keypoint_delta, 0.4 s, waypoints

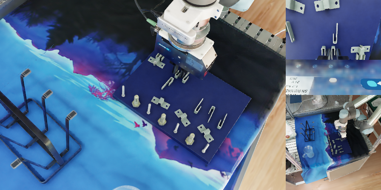R 137 692 466, 0 100 0, -80 0 60, 14. Camera 725, 5 87 49, 100 -5 0

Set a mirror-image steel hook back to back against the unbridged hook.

R505487495524499483478499518
